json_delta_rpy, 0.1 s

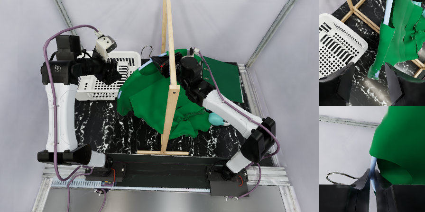R 394 71 393, 83 56 -5, 6 -18 -98, 7. L 315 227 398, 61 -61 -50, -72 -70 -2, 56. Camera -135 45 918, 50 0 -87, 3 -100 2

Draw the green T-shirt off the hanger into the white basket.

{"right": {"position": {"x": 1.3, "y": 2.8, "z": -0.3}, "grip": 0.00}, "left": {"position": {"x": 1.3, "y": 0.4, "z": -1.3}, "rotation": {"roll": -0.1, "pitch": 0.1, "yaw": -0.6}}}
